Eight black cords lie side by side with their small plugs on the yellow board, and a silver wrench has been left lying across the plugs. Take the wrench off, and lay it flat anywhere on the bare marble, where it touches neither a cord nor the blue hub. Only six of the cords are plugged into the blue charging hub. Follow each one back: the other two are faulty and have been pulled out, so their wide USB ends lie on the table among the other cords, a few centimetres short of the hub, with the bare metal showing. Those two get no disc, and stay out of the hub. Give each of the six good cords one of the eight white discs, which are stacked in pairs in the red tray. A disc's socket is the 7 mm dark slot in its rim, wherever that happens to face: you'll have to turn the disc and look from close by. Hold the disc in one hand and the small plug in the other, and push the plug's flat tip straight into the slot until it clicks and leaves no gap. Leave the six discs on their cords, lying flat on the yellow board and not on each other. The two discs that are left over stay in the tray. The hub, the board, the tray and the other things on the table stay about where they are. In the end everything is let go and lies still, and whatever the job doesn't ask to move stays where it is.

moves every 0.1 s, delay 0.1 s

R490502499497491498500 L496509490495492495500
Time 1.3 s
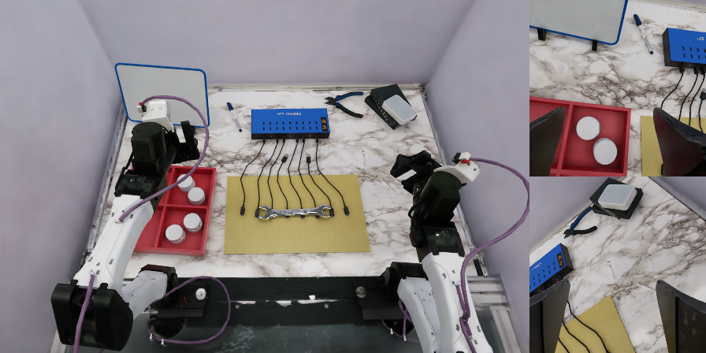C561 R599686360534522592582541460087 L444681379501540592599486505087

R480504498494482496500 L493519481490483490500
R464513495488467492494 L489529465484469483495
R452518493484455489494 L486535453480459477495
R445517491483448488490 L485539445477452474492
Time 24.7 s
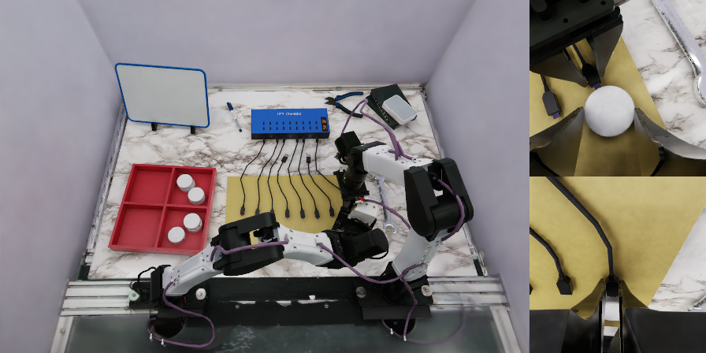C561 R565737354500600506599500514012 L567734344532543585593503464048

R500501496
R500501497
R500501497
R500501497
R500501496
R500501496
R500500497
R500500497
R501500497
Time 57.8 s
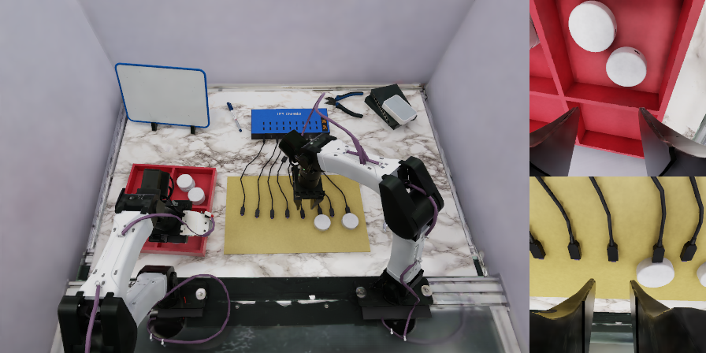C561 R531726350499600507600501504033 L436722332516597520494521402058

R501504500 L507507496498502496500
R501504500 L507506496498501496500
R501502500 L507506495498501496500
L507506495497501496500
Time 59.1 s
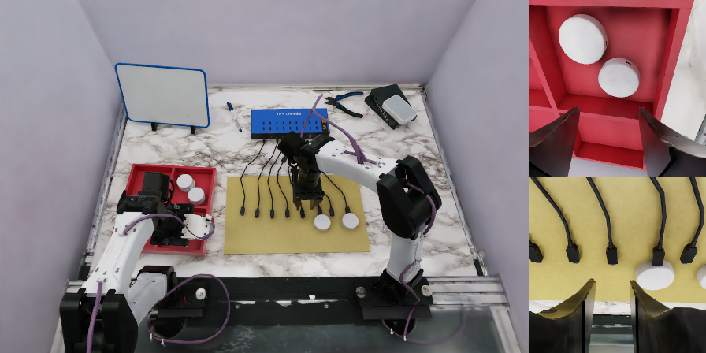C561 R531727350500600507600499505034 L437724331521596517492519402058

R499539500499498499500 L503504499497500498500
R500532499499498499500 L502505501497500499500
R498517501 L501513502493500499500
R497508503502498502500 L500520505490500500500
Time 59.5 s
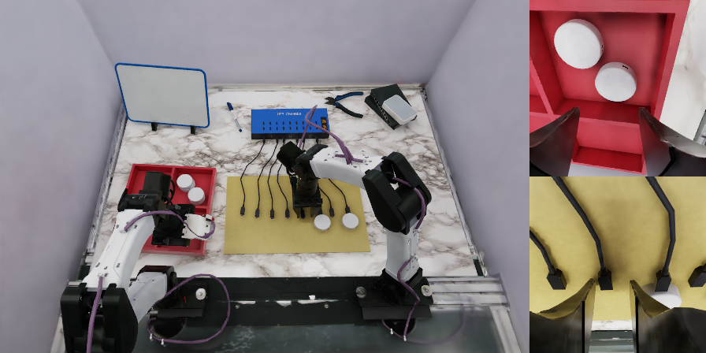C561 R532738348503600503600497505034 L438725330522597514492516402058

R497502504502498502500 L500526504488500500500
R497498504502498502500 L500528504487499500500
R497498504502498502500 L500519503492499500500
R497498504502498502500 L500510503496499500500
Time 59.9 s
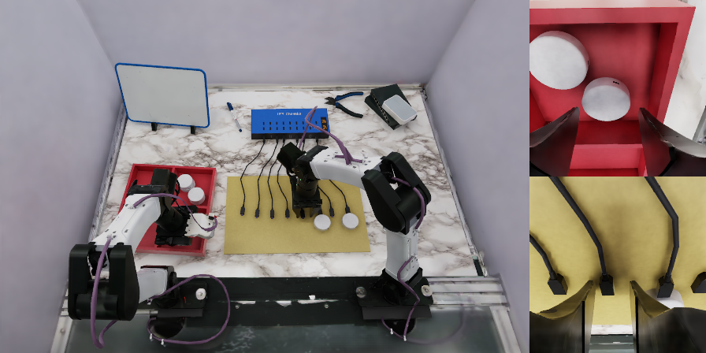C561 R531739349502600504600497505034 L438734329522598498492500400058

R497498504502498502500 L500503502
R497498504502498502500
R497498504502499502500
R497498503
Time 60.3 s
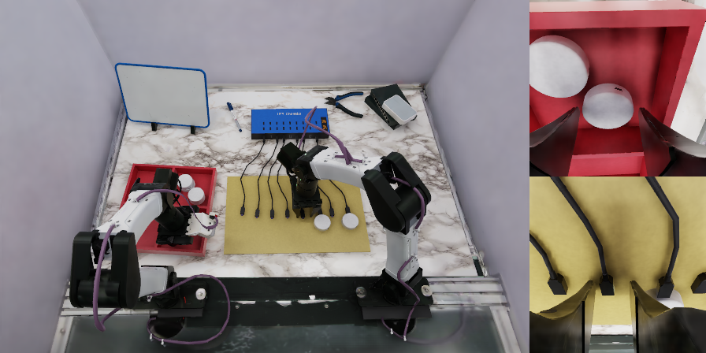C561 R531739349502600504600498505034 L438735330522597496492498400058

R497498503
R497498503
R497498503
R498498502
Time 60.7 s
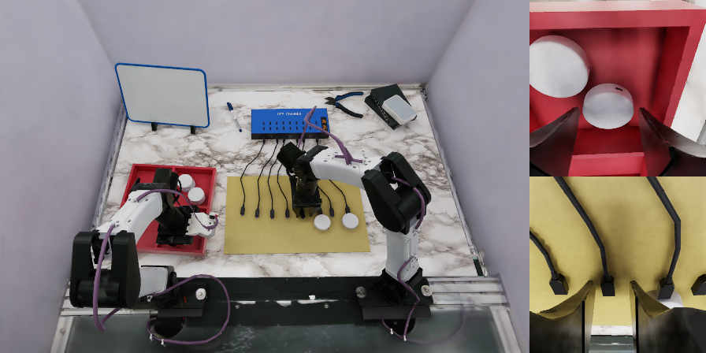C561 R531739349501600505600498506034 L438735330522597496492498400058

hold
hold
R501498499
R502499498
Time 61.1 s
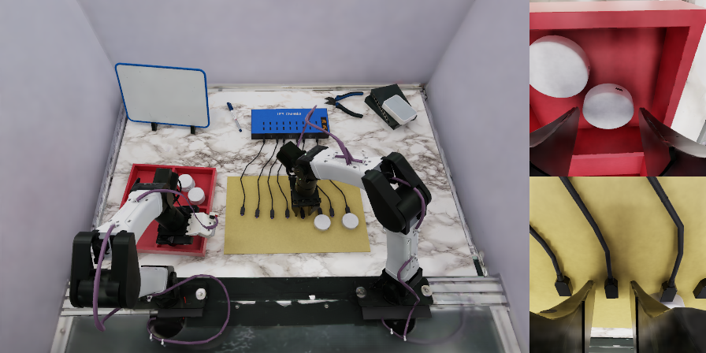C561 R530739350500600506600500506034 L438735330522597496492498400058

R502499498
R502499497
R502499497
R502499498
R502499498
R502499498
R502499498
R502499498
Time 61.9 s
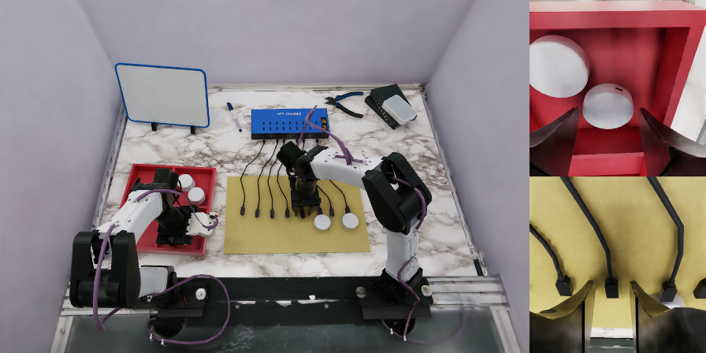C561 R530738350500600506600500506034 L438735330522597496493498400058

R501500498
R501500499
hold
hold
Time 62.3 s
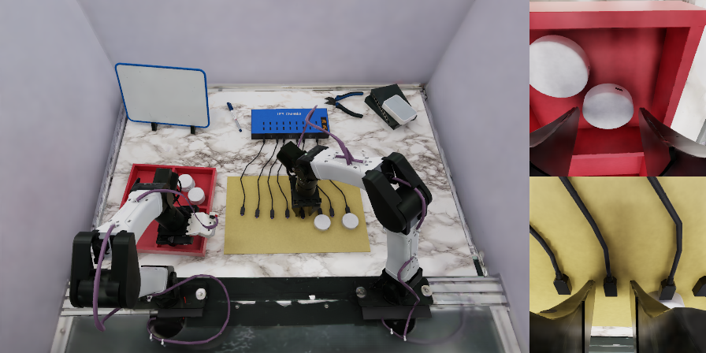C561 R531738350500600506600499506034 L438735330522597496493498400058

R500500500500500500467 L500500501500500500478
R500500500500500500467 L500499501501500500478
R500500500500500500478 L500499501501500500484
R500500500500500500489 L500499501500500500488
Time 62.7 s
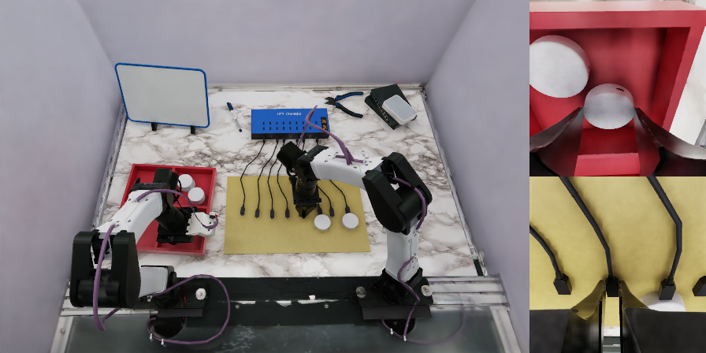C561 R531738350500600506600499506012 L438735330522597496493498400048

R500500500500500500489 L500499501500500500488
R500500500500500500489 L500499501501500500488
R498492502501500501490 L500489498500500500490
R497484504503500501490 L500478495499500500490
R497476505503500501490 L501458496499495501490
R497470506503501500490 L502443496499490501490
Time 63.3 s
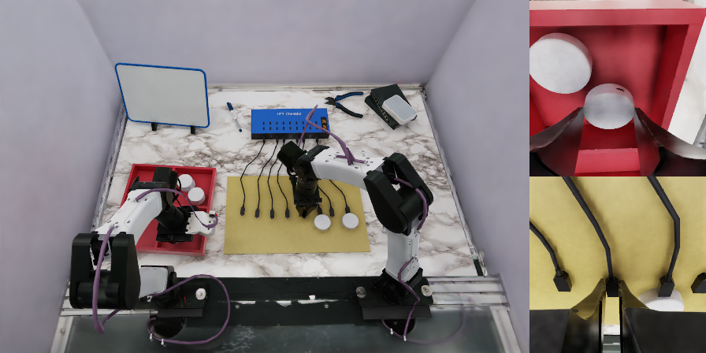C561 R531737349500600506600499506012 L438732331522598497493499400048

R496468511504501500490 L516451497499466500490
R495467514504501501490 L530465496498444499490
R494472515504501501490 L542488489496428497490
R495476514504501501490 L545499489495418498490
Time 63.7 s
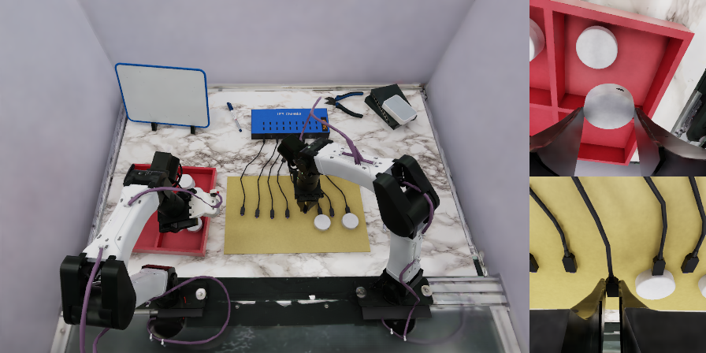C561 R531729351501600508600499505012 L444718333523597507520502402048

R497487510502501500490 L547501495497411500490
R498495506501500499490 L551502500499406501490
R498497505 L557503502500401501490
R497497507 L561504504501397500490
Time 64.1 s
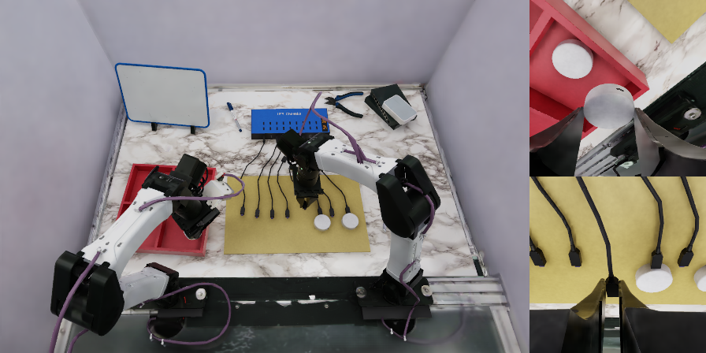C561 R531726352501600509600498505012 L455718329516598511570497428048

R496497508 L573509506503396500490
R495497508 L585513509506396500490
R495497508 L592521508507402501490
R495497508 L596528506507408501490
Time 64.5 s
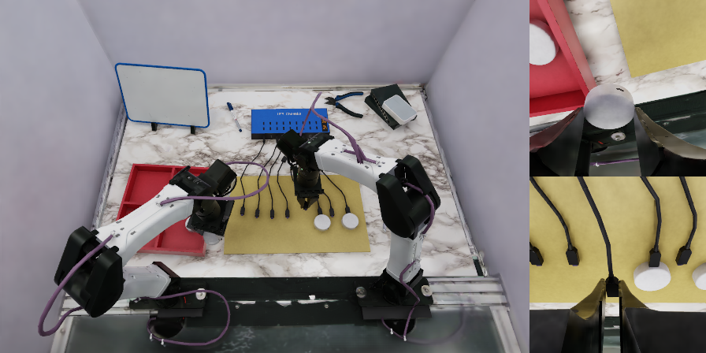C561 R531726351502600508600498505012 L468720327504599512598499481048

R495499507 L589530505507419502490
R498501505 L581530504508430503490
R500504502 L564524506508446502490
R500505501 L544517509509462501490
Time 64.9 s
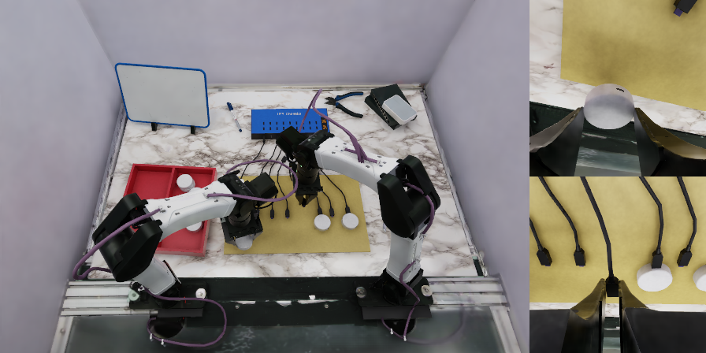C561 R530724353501599511600499505012 L489727325491599510594505535048

R500504500 L519513511509477500490
R500502501 L504511513508487501490
L498511509507494503490
L495513507505497504490
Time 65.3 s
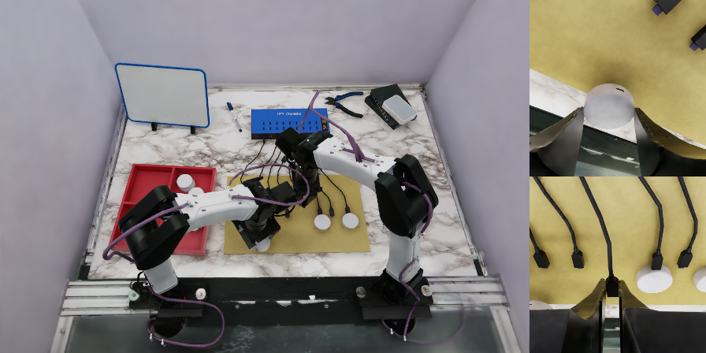C561 R530725353502600510600498505012 L498731326490599511582502557048

L492512505505499505490
L490511504504500505490
L488509503504500505517
L488509503504500506517
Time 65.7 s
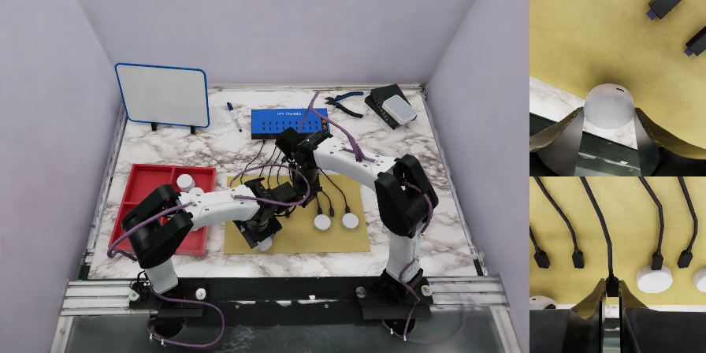C561 R530725353502600510600498505012 L499733327491599512581501558049

L488508503504500506515
L489507503504500506500
L489507503504500506500
L489507503504501506500
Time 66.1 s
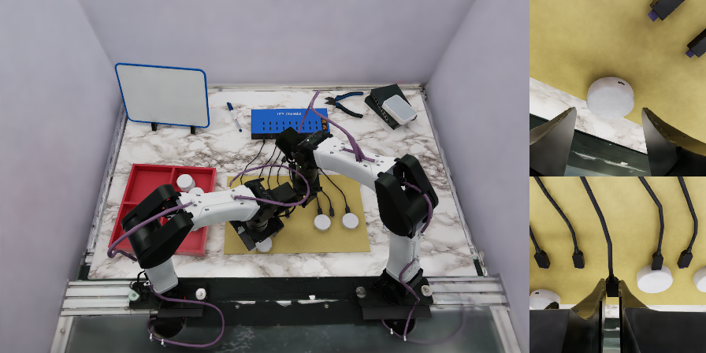C561 R530725353502600510600498505012 L498733327490599512581501559064

L490506502503501505500
L492494504504502505500
L494482507505502504500
L501477513519513504500
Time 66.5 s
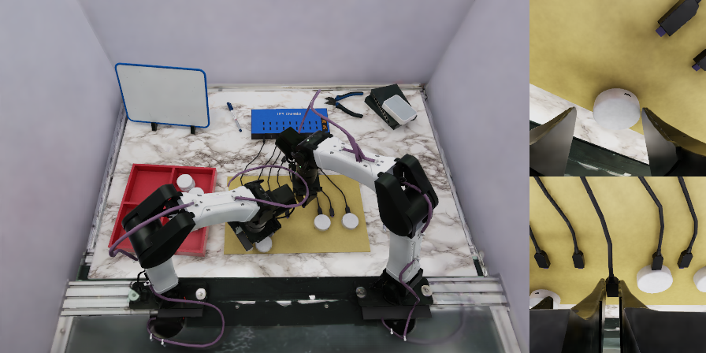C561 R530725353502600510600498505012 L496735328486598515581503559064

L508473517532523503500
L515472515543534503506
L516473513548539503506
L517475513550540504508
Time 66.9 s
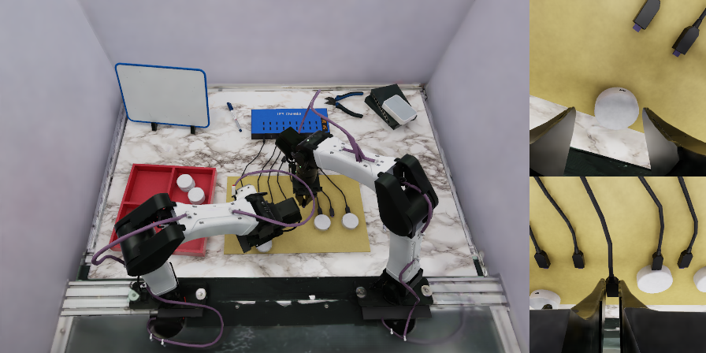C561 R530725353502600510600498505012 L496731329487590542592495540067

L520474514551539504500
L519473511550538503506
L518472508548536502500
L515476506538529500500
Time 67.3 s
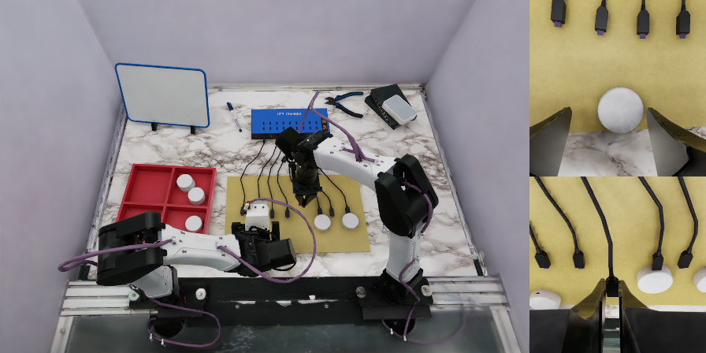C561 R530725353501600510600498505012 L497731327507565576600496495075

L514478505529521498500
L515486505518512495500
L514494504510505494500
L510502503505502496500
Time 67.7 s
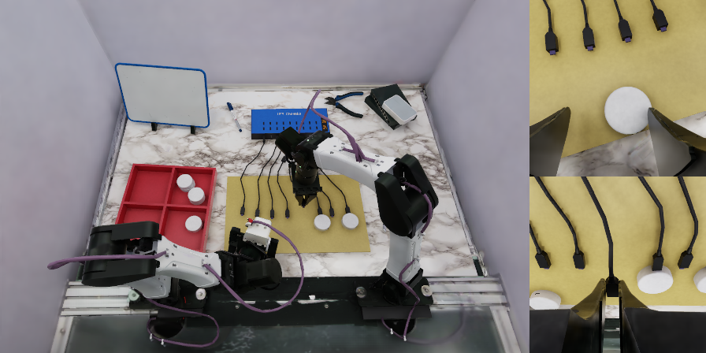C561 R530725353501599510600498505012 L497731327523545586596503472076

L506509502503501499500
L503507500
L502503500
L506495501502502498500
